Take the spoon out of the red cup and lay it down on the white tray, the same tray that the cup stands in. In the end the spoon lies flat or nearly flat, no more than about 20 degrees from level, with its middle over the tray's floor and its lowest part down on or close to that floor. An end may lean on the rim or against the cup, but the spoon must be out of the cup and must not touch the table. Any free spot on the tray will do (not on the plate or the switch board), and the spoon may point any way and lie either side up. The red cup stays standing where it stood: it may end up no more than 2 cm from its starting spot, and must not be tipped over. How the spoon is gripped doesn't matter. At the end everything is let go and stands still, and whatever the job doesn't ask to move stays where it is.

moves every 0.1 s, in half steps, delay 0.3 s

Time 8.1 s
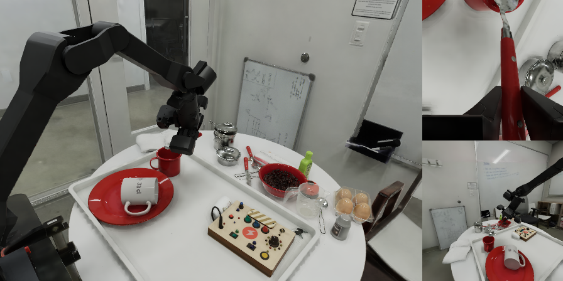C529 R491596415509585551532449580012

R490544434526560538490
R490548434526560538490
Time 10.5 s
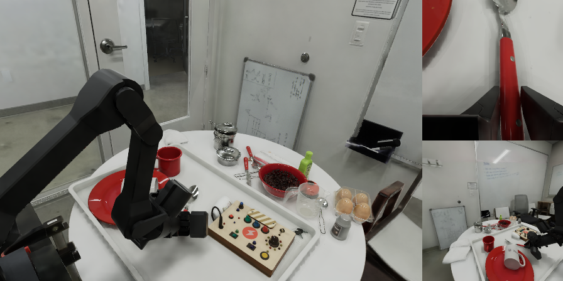C529 R486639377525568569597481484035

hold
hold
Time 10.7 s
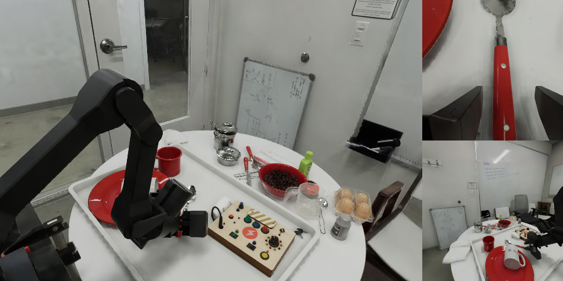C529 R486639376525568569597481484036

hold
R500488500
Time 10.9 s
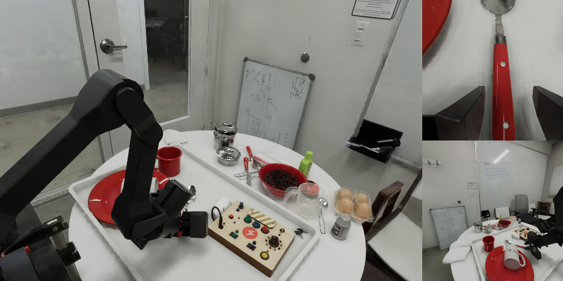C529 R486639376525568569597481484036

R500474500
R499450494
R495432490
R493422481
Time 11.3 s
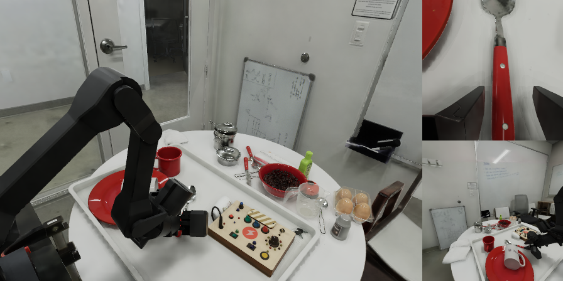C529 R486637376525568569597481484036

R488420474
R490438475
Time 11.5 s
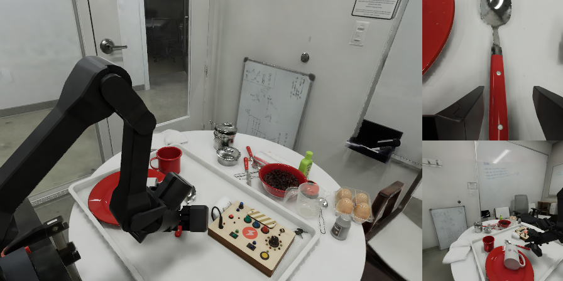C529 R486632376525568569597481484036

R491456480
R494480491
